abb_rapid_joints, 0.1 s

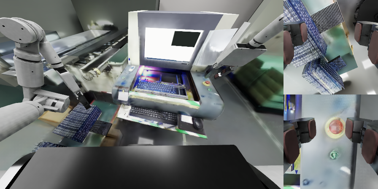R joints 1 37 47 -69 62 115 13, 624 -611 530, 34 -6 -94, -20 -98 -1, 68. L joints -148 -74 113 -105 -71 149 -23, 429 434 416, -12 -2 -99, -66 -75 10, 102. Torso joints 145. Base. Camera 59 -2 928, 67 -2 -74, -1 -100 1
T_ROB_R: MoveAbsJ [1.1,37.0,47.5,-68.8,62.5,114.9,13.0], vmax, fine, tool0;
T_ROB_R: g_MoveTo 68.1;
T_ROB_L: MoveAbsJ [-148.4,-74.2,112.8,-105.2,-70.5,149.5,-23.2], vmax, fine, tool0;
T_ROB_L: g_MoveTo 102.0;
Set_torso [145.0];
Set_base [0.0,0.0,0.0];

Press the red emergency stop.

T_ROB_R: MoveAbsJ [-0.5,35.9,47.4,-70.2,63.2,113.8,13.4], vmax, fine, tool0;
T_ROB_R: g_MoveTo 26.0;
